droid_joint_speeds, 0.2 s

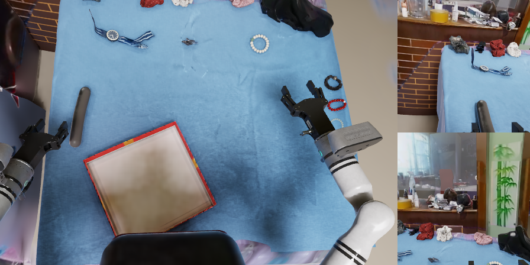R joints -10 122 -55 -104 -103 -59 117, 421 -337 223, 94 22 -26, 23 -97 0, 64. L joints 28 -129 82 120 131 56 -146, 356 254 129, 81 -20 -55, -15 -98 14, 52. Camera 142 1 851, 26 -14 -96, -4 -99 13

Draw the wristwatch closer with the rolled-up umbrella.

[0.00, 0.00, 0.00, 0.00, 0.00, 0.00, 0.00, 0.00, 0.37, -0.01, 0.36, -0.12, -0.08, -0.35, 0.16, 0.23]
